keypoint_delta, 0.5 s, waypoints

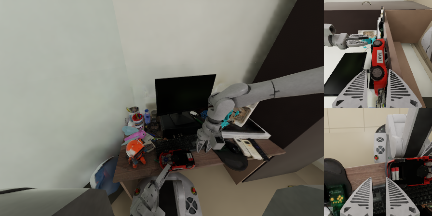R 244 526 328, 0 100 -1, -100 0 1, 38. L 30 602 252, 62 -1 79, 0 100 1, 60. Base. Camera 645, 0 55 84, 100 1 0

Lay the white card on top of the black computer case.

R561487510505499494497500507 L469495480508508492509499494 B500500500
